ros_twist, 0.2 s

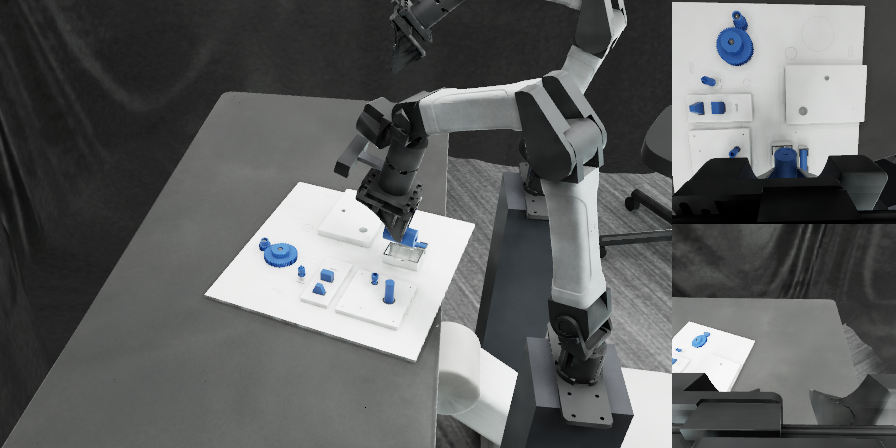R 318 -360 228, 74 4 -67, 2 -100 -4, 74. L 284 16 70, 24 -10 -97, -28 -96 3, 30. Camera 287 999 829, 9 -79 -61, -99 -12 0

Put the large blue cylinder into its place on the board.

right_twist: {linear: {x: 0.000, y: 0.000, z: 0.000}, angular: {x: 0.00, y: 0.00, z: 0.00}}
right_gripper: {position: 0.074}
left_twist: {linear: {x: 0.002, y: 0.000, z: 0.002}, angular: {x: -0.03, y: 0.00, z: 0.01}}
left_gripper: {position: 0.000}
